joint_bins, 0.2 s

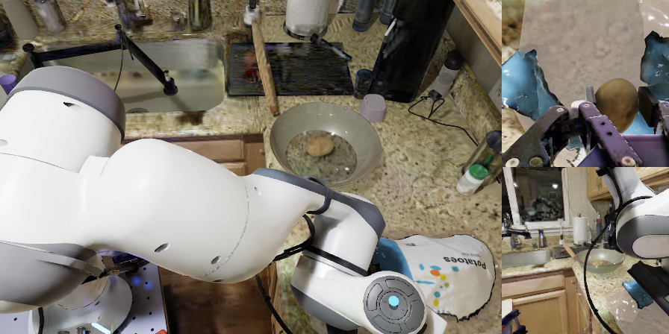R joints -63 20 40 -128 19 155 -32, 566 -206 90, 33 20 -92, 14 95 26, 46. Camera 251 -358 863, 17 57 -80, 96 -29 0

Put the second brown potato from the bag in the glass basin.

133 105 136 124 133 116 132 18
